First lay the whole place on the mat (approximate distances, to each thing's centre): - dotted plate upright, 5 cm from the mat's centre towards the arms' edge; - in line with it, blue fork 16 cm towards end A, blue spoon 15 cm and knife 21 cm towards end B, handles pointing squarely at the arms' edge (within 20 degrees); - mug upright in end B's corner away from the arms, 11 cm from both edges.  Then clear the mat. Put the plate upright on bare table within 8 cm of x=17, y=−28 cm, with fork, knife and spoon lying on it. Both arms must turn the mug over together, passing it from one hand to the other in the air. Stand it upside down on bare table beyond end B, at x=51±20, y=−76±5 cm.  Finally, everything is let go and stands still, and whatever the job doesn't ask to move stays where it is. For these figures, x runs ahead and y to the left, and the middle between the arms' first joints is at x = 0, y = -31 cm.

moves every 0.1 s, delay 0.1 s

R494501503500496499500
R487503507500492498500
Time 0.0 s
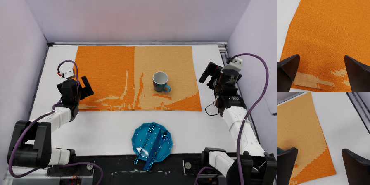C560 R587691384518542589593522471085 L428720386488547587595481524086

R477505512499485497500
R468506517499479495500
R462504521501474494460
R460499524503471493460
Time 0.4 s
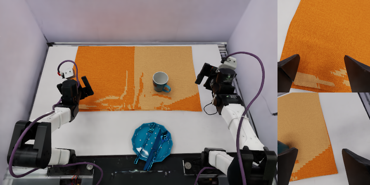C560 R581696386506547588597519483074 L428720386488547587595481524086

R459494525505470493465
R458490527506469493492
R457489526507469493495
R457490526506468493500
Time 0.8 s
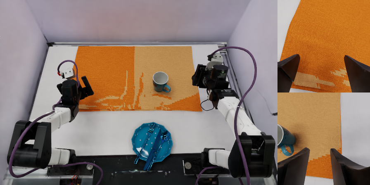C560 R571699391487549586599515506039 L428720386488547587595481524086

R457492524506468493500
R457493523506468494500
R457495522505468494500
R456496521505468494500
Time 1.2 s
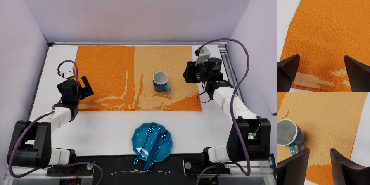C560 R560700398466550580594511533039 L428720386488547587595481524086

R456497520504468494500
R458500515503470494500
R468501509502476495500
R473502505502479496500
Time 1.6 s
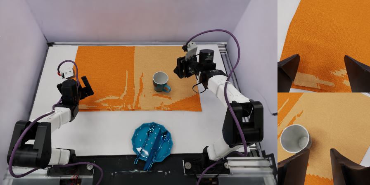C560 R549701405449551569582506557039 L428720386488547587595481524086

R476501504501482497500
R477500505501483497500
R478500504501484498500
R483500501501488498500
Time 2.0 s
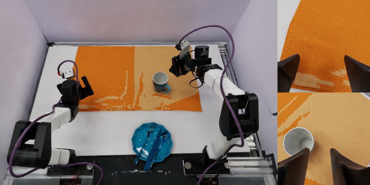C560 R543702408440553560572503569039 L428720386488547587595481524086

R486500500501489499500
R486499500501490499500
R485498502501490499500
R484499502500490499500
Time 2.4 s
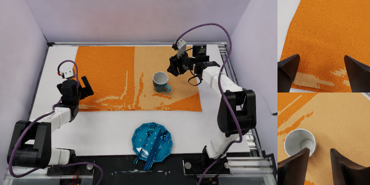C560 R540703409437553556568502574039 L428720386488547587595481524086

R484499501500490499500
R487499500500492499500
R490499498500493500500
R492499497500495500500
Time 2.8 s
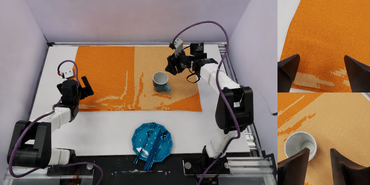C560 R538703410435554553564501577039 L428720386488547587595481524086

R493498498501495501500
R493497498501496501500
R493497499501496501500
R494497499501497501500
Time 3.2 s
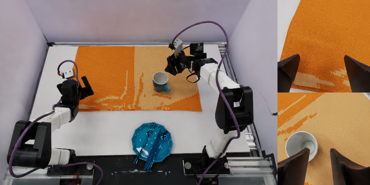C560 R538703409434554552563501578039 L428720386488547587595481524086

R495498499
R498500499
hold
hold
